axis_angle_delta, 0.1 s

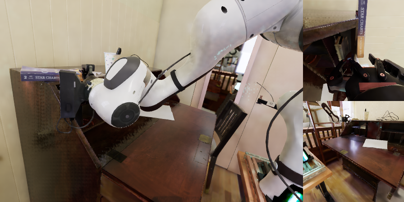R 804 171 268, 89 -45 -1, 0 -1 100, 57. Camera 347 590 417, 33 -88 -33, -91 -40 15

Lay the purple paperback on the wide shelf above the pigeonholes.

position: 0.2 -0.1 0.0; rotation: -0.23 0.25 0.94 0.9; gripper: 5.6
